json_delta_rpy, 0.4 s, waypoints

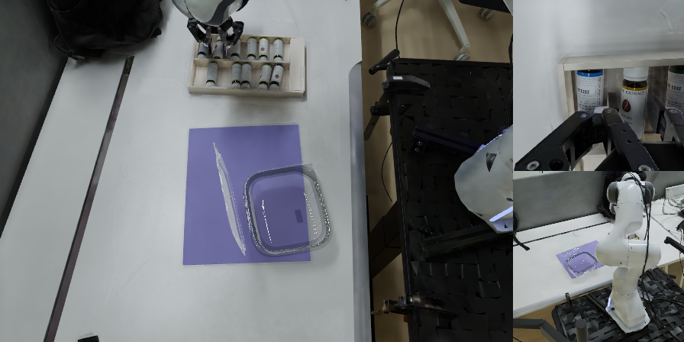R 591 -392 18, 1 -1 -100, -100 4 -1, 28. Camera 436 378 842, 3 -46 -89, -100 -7 0

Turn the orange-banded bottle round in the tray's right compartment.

{"arm": {"position": {"x": -2.1, "y": 1.9, "z": 2.0}, "rotation": {"roll": 0.5, "pitch": 0.2, "yaw": 0.0}, "grip": 0.31}}
